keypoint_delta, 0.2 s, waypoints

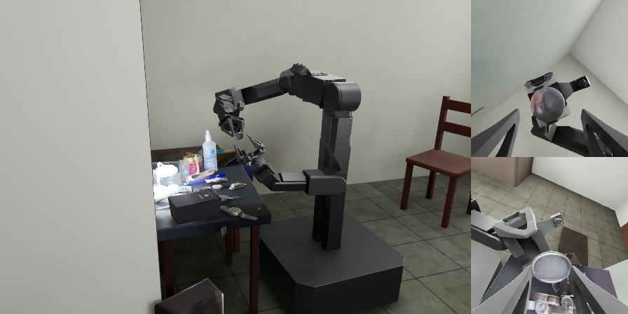R 7 530 1721, 30 46 -84, -83 -30 -46, 43. L 30 551 1696, -56 -70 45, 75 -66 -8, 69. Camera 832, 0 34 94, 100 0 0

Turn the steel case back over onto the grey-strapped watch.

R501498500497498499504500503 L501500499501498502495506502
